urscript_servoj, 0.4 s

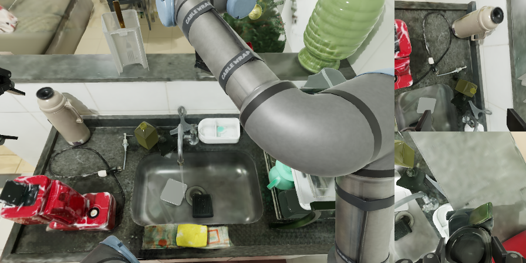R joints -66 -126 -54 -89 91 -37, 733 -85 379, 2 2 -100, 88 -48 1, 56. L joints -45 -53 -111 -87 71 -42, 367 323 536, 46 -1 -89, 88 -11 45, 87. Camera 83 -30 901, 55 -2 -84, -3 -100 1
servoj([-1.1561, -2.1922, -0.9385, -1.5608, 1.5847, -0.6532]) # right
rq_move(93) # right
servoj([-0.7907, -0.9177, -1.9393, -1.5138, 1.2349, -0.7409]) # left
rq_move(2) # left

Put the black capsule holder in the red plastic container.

servoj([-1.1580, -2.1398, -0.9524, -1.5483, 1.5946, -0.4415]) # right
rq_move(211) # right
rq_move(1) # left
